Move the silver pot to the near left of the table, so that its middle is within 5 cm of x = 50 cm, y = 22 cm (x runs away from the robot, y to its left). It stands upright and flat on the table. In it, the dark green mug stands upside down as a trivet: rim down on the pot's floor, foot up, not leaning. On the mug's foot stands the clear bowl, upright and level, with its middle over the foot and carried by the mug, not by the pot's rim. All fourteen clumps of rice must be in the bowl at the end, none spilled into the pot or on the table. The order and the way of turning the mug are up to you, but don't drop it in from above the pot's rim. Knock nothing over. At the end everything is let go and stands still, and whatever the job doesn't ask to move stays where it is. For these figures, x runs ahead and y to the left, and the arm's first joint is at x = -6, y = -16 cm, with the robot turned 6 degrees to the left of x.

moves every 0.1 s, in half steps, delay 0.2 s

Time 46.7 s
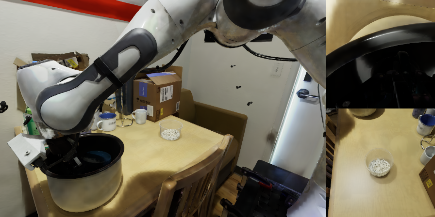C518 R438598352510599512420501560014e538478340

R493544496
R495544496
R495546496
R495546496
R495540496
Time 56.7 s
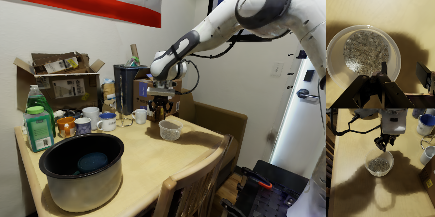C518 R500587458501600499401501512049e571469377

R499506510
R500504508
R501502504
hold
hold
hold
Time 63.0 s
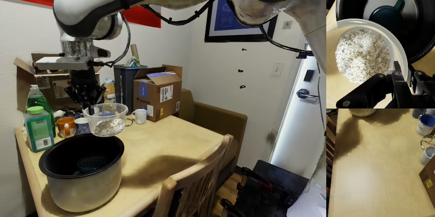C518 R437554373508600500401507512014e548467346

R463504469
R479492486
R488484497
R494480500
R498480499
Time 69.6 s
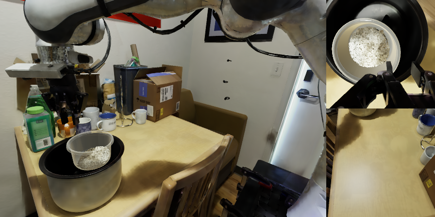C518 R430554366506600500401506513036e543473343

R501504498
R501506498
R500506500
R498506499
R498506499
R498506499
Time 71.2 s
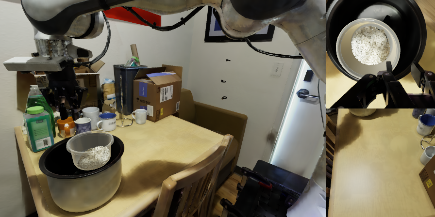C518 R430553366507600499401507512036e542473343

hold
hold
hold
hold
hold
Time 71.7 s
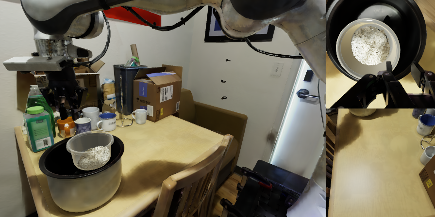C518 R430553366507600499401507512036e542473343

hold
hold
hold
hold
hold
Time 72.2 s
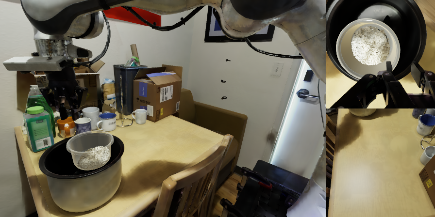C518 R430553366507600499401507512036e542473343

done
